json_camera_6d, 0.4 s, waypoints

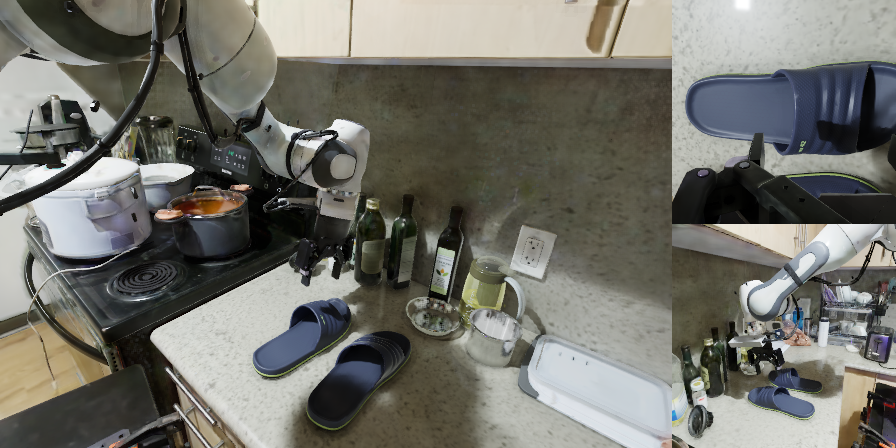R -35 129 756, -20 95 26, 69 -5 72, 87. Camera 559, 3 -91 -41
{"arm": {"position": [-0.035, 0.129, 0.756], "rotation": [-0.693, -0.321, 0.645, 0.693, -0.050, 0.719], "gripper": 0.087}}

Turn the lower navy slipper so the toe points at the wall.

{"arm": {"position": [-0.054, 0.094, 0.721], "rotation": [-0.698, -0.316, 0.642, 0.690, -0.059, 0.721], "gripper": 0.088}}
